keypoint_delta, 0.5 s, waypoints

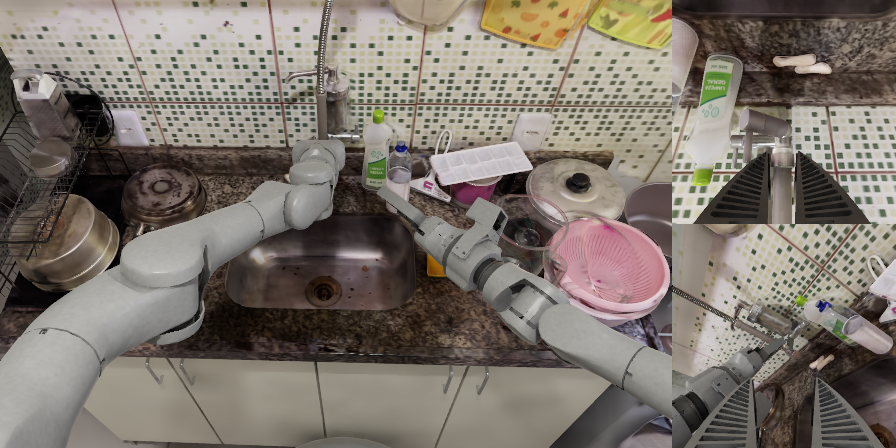R 90 769 655, -53 24 81, 53 84 10, 68. L -51 813 871, 2 48 88, -100 0 2, 30. Camera 1030, -2 79 62, 100 3 0

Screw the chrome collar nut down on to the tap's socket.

R500500500498496500502504500 L482500502540500505530500489
